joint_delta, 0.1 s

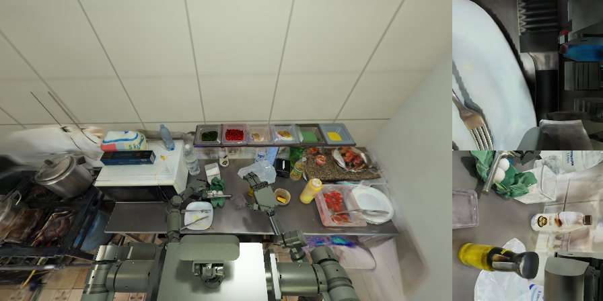R joints -116 92 -134 142 120 9 35, 405 -160 342, 44 45 -78, -90 18 -40, 120, tips -60 -29 152, -99 -165 147, -77 -188 143, -6 -90 63. L joints -101 -113 -111 75 -29 -42 -122, 517 141 58, -55 -23 -80, 82 5 -57, 20, tips -57 92 118, -59 122 118, -31 133 120, -11 105 32. Camera -55 -61 1267, 64 3 -77, 2 -100 -3

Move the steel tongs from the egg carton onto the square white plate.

R503499499497500502500504t500500500i500500500r500500500 L500494498517514488490499t500500500i500499500m500500500r500500500
